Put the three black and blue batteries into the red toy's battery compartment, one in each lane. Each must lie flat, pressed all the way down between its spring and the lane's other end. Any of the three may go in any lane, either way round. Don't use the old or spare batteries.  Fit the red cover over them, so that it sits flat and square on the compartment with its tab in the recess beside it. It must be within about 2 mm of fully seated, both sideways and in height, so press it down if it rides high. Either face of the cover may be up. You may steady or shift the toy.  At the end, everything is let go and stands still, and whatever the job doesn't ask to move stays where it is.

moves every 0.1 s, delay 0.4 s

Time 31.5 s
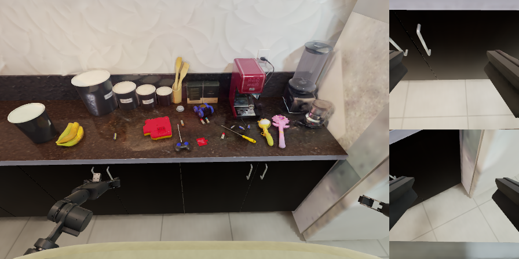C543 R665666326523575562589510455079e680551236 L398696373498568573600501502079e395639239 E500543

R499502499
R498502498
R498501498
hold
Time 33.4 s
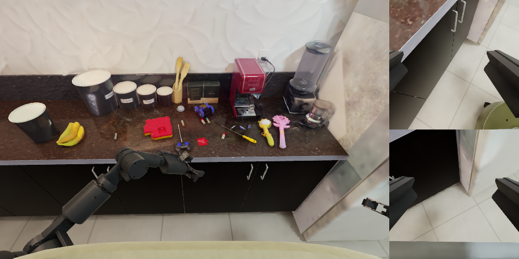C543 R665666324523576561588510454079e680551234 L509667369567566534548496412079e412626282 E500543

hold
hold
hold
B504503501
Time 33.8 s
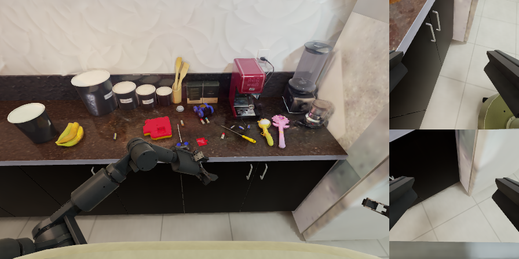C543 R665666324523576561588510454079e680551235 L521661362571566524532500405079e415620288 E500543

B509505502
B513508502
B516510502
B516511503
B516511503
B516511503
B516511503
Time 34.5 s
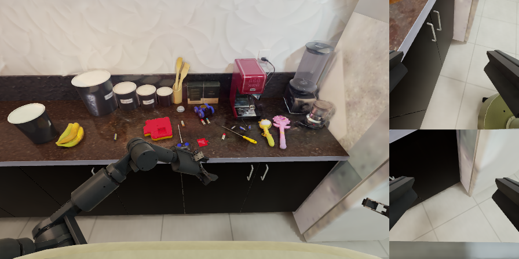C543 R665666325523576561588510454079e679551235 L520661362571566524532500405079e415620289 E500543

B517511502
B517511502
B517510503
B516510503
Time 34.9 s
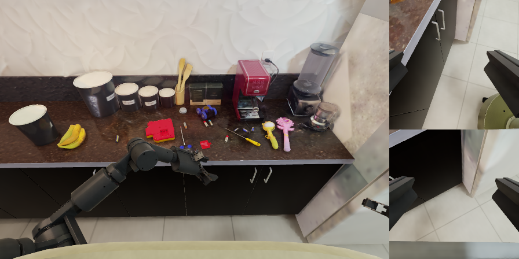C544 R666665327523576561588510454079e681549237 L522659364571566524532500405079e417619290 E500543

B516510502
B516511503
B516511503
B517511502
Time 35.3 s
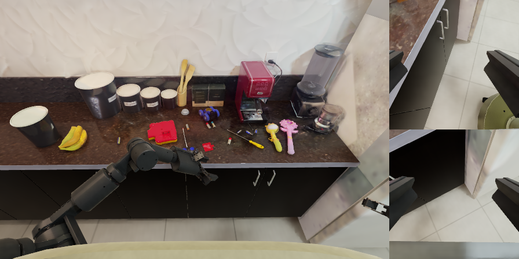C543 R666665326523576561588510454079e681549237 L521659363571566524532500405079e416619289 E500543

B517511502
B517511503
B516511503
B516511503
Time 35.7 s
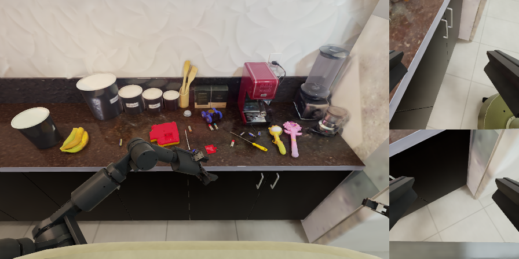C543 R663666326523576561588510454079e677551236 L518661363571566524532500405079e413621289 E500543

B516511503
B516511502
B516511502
B516511502
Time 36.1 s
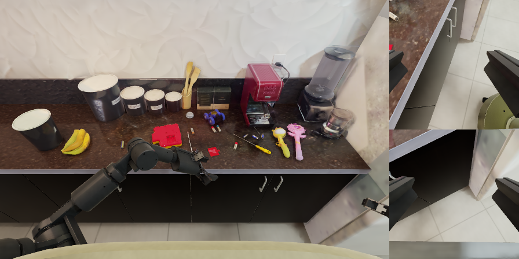C543 R664667322524576561587510453079e678551232 L520661362571566523530500405079e414621289 E500543

B516510503
B517510503
B517510502
B517511502
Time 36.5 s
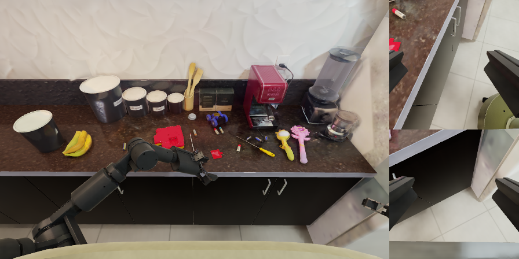C543 R663665324523576561588510454079e677550235 L518660362571566524532500405079e413620288 E500543

B516511502
B516511503
B516511503
B516511503
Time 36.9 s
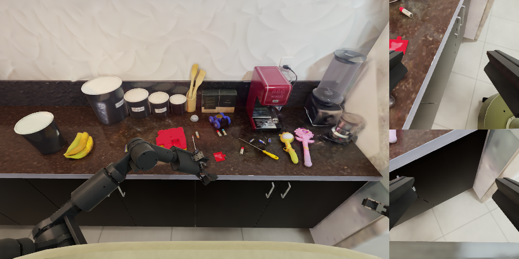C542 R665662329524576561588510453079e679547239 L520657367571566523531500405079e415617294 E500543

B517511502
B517511502
B517511503
B516511503
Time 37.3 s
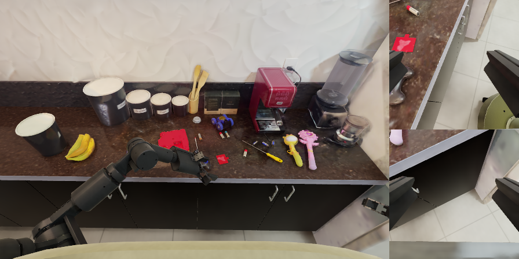C543 R665671329524576561588510454079e679556239 L520666367571566524531500405079e415625293 E500543

B516511503
B516510502
B516510502
B517510502
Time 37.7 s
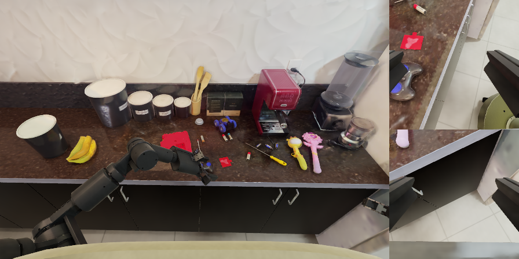C543 R664668322523576561588510454079e679553232 L520663360571566524531500405079e415623286 E500543

B517511503
B517511503
B516511503
B516511503
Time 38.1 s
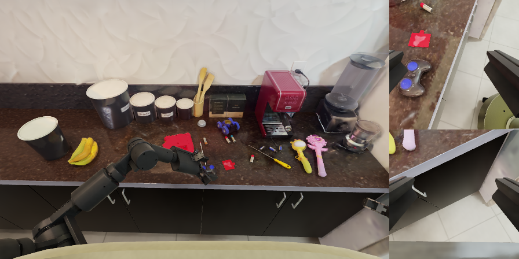C543 R663666326523576561588510454079e677551237 L518661364571566524532500405079e413621290 E500543

B516511502
B516511502
B517511502
B517511503
